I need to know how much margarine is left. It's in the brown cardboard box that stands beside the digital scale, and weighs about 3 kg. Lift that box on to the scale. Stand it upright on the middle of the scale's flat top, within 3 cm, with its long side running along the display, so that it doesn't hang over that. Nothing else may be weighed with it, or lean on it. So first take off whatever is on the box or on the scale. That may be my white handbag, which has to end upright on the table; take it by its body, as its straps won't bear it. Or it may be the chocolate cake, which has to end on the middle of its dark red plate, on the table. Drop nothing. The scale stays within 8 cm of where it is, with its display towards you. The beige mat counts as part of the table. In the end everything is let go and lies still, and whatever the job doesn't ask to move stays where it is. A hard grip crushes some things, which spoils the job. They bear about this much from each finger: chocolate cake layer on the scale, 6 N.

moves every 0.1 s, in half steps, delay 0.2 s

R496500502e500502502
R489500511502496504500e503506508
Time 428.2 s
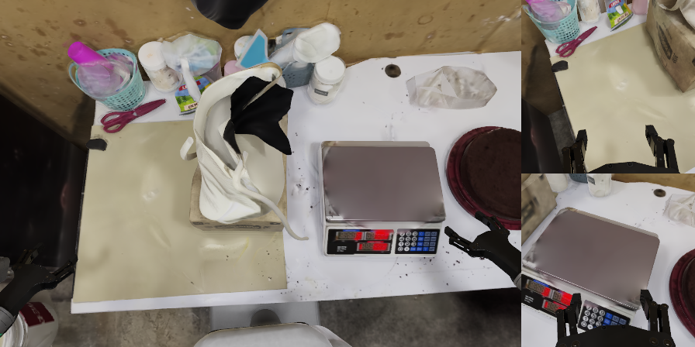C572 R612678283467558574591499541073e606672167 L395681268523560577595503470073e416671153

R476500522507490508500e505514518
R464498533511486509500e508522527
R449494542513484513500e509526535
R438490551515480515500e513530545
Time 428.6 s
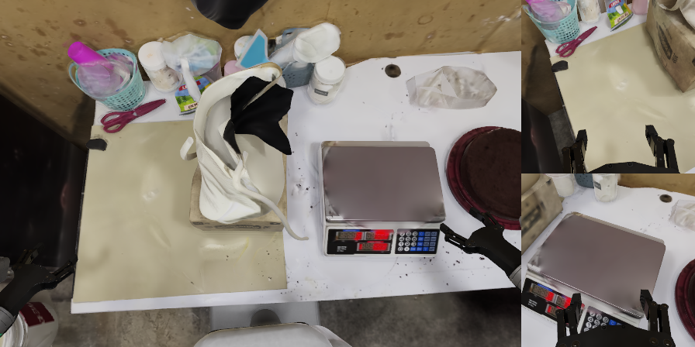C572 R609678286462555574589500545073e607673170 L395681268523560577595503470073e416671153

R426488558515476517500e516532555
R416482561517472519500e517532563
R406476561519470519500e517532571
R398470560521468518500e516528577
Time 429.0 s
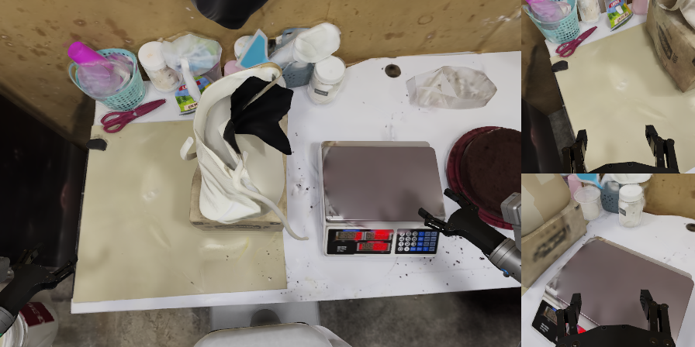C572 R596676296445543572581504559073e609679179 L395681268523560577595503470073e416671153

R392464556521466516500e516524583
R388462553519464515500e519518589
R385458547521464512500e519510593
R387458539519464511500e517504591
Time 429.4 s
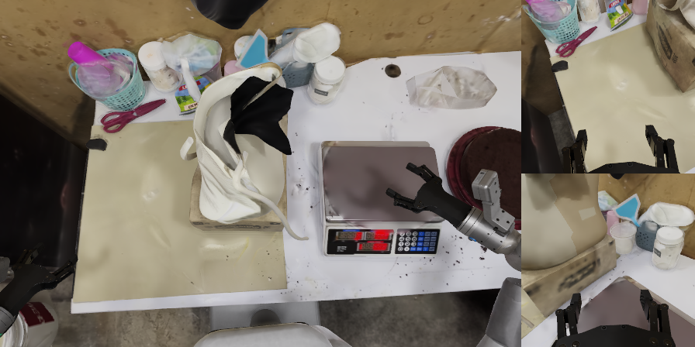C572 R575671307426525562565504576073e612684194 L395681268523560577595503470073e416671153

R390460530517464509500e517496591
R394462526517466507500e517488589
R401468520516470503500e517480585
R409474515514472501500e514474581
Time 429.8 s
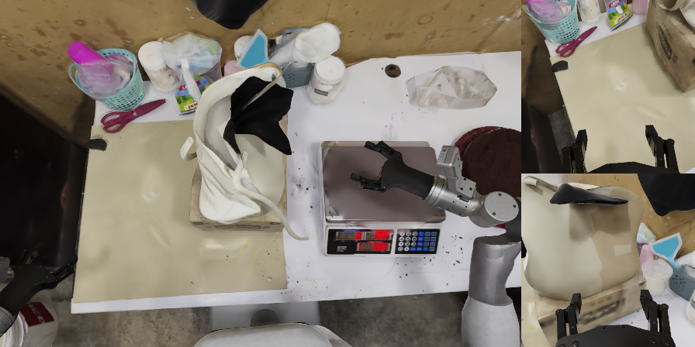C572 R552663314411512543543497590073e616684212 L395681268523560577595503470073e416671153

R417480512512474499500e514468577
R429486511512478495500e515462571
R441492511510480493500e515458563
R453496512508484493500e514456555
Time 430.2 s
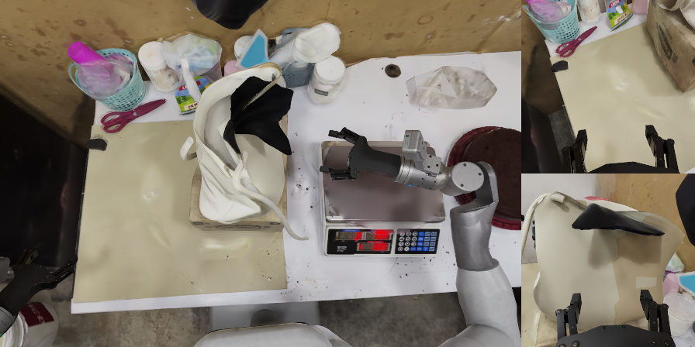C572 R534658317404508526525489596073e619679227 L395681268523560577595503470073e416671153

R463500513508488493500e512456547
R473504512507490491500e511456539
R481506513505492492500e511458533
R489506517506496494500e510462527
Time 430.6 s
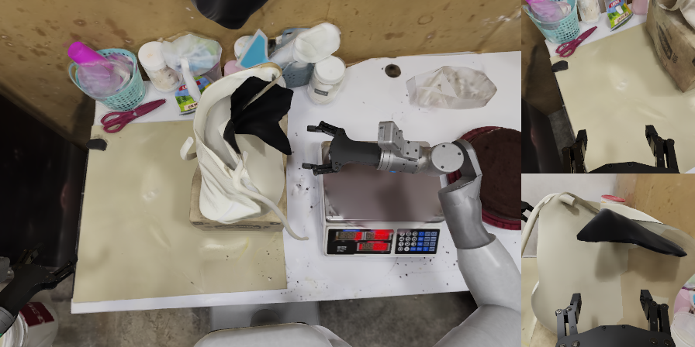C572 R525658319402511516514483598073e621671238 L395681268523560577595503470073e416671153

R495508516506498494500e510466521
R499508514504498494500e507470515
R501504512e505476512
R503502510502500496500e505482508
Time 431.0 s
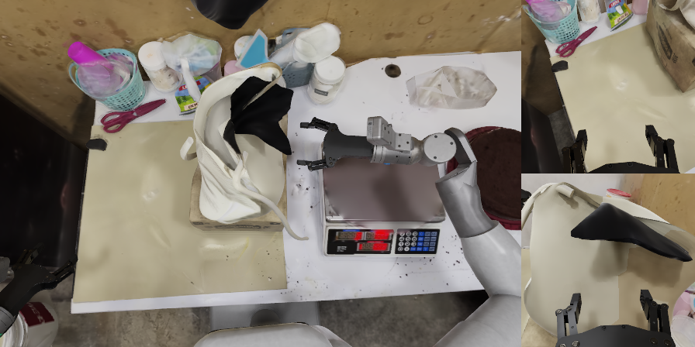C572 R522660321402515513509479597073e623664243 L395681268523560577595503470073e416671153

R503502508e502488504
R502500504e502494502
hold
hold
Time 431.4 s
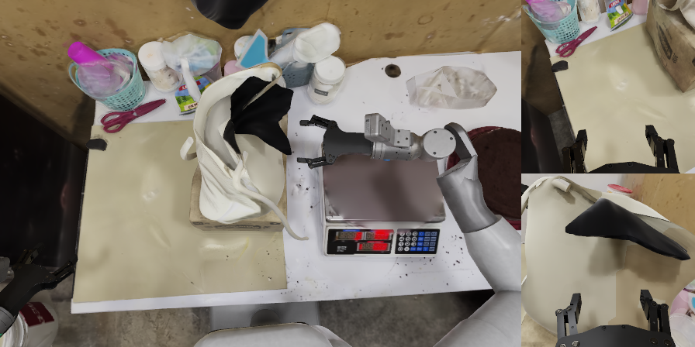C572 R523660323402517512508478597073e624661244 L395681268523560577595503470073e416671153

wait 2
L507498510502504500500e492502507
L525494538506512498500e474508526
L552486574510524495500e446514554
L576476600512534495500e426512580
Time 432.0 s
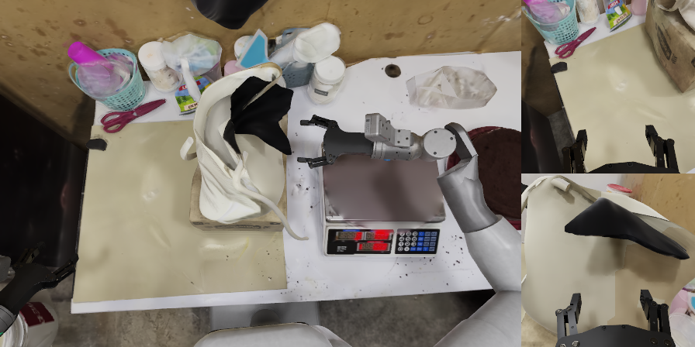C572 R523660323402517512509478597073e624660244 L396681270524559577595503468073e414671155

L593468611510540499500e413504601
L601466609508542505500e412488611
L600466599505542510500e417468615
L584472582501536516500e426450608
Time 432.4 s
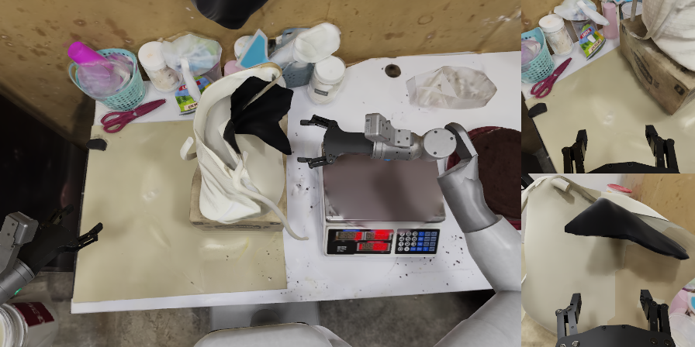C572 R523660323402517513509478597073e624660244 L412676289543553573585504447073e401672171

L565476565500528520500e439440593
L544482549498522520500e455438574
L525488534497514518500e468444553
L512494521499506512500e482464529
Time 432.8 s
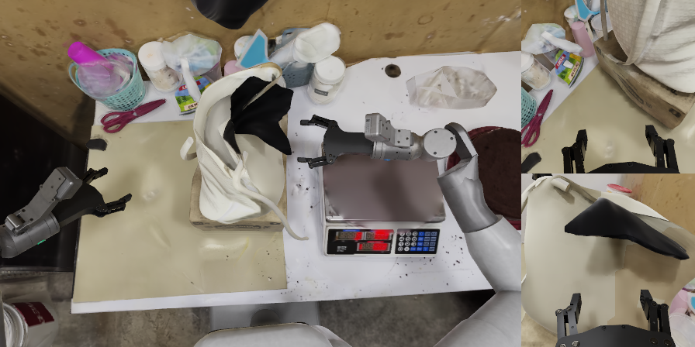C572 R523660323402517513509478597073e624660244 L427671304553559562569513429073e387663190

L505498508e495486510
hold
hold
hold
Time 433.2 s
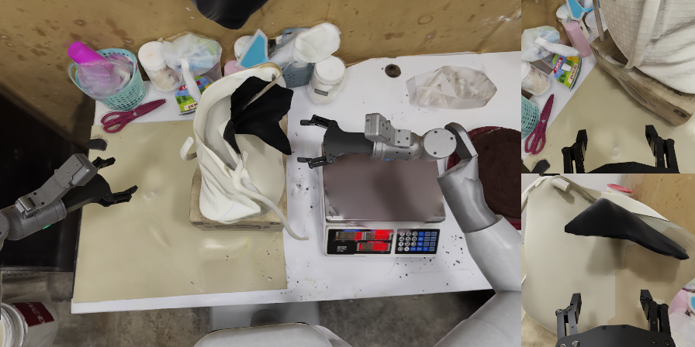C572 R523660323402517513509478597073e624660244 L430670308551563559565517426073e384657196

hold
L500500502e500500502
L502500506502502498500e500504506
L507498512504506494500e501508510
L511498519505508492500e501510518
L516496525505508492500e502512524
